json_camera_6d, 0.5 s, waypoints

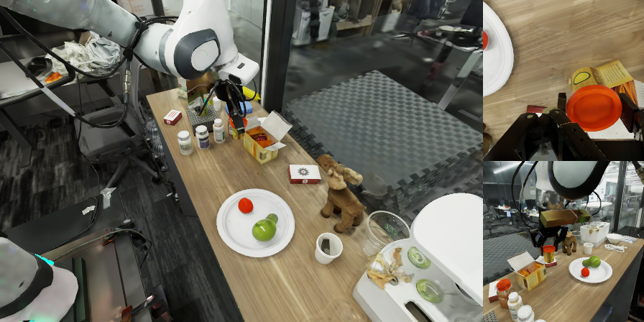R -7 -108 739, 20 63 75, -18 -73 66, 50. Camera 644, 0 -69 -72
{"arm": {"position": [-0.007, -0.108, 0.739], "rotation": [-0.963, 0.267, 0.029, -0.183, -0.730, 0.659], "gripper": 0.050}}

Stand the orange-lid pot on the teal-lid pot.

{"arm": {"position": [-0.111, -0.240, 0.845], "rotation": [-0.906, 0.409, -0.107, -0.377, -0.665, 0.645], "gripper": 0.010}}
